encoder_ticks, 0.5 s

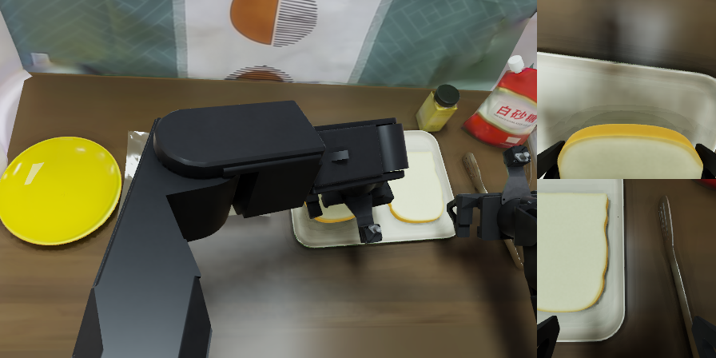R joints -3 27 3 -109 -26 -9 78, 402 -307 81, 52 2 -85, 4 -100 0, 99. L joints 71 7 -100 62 -39 -76 30, 420 -75 39, -10 2 -99, -19 98 4, 94. Camera 138 115 760, 42 -9 -90, -4 -100 8
2009,2357,2080,804,1755,1945,2935,99,2860,2130,906,2758,1601,1189,2395,94

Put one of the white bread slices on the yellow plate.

2009,2357,2080,804,1755,1945,2935,99,2848,2047,1096,2792,2394,1080,1548,83
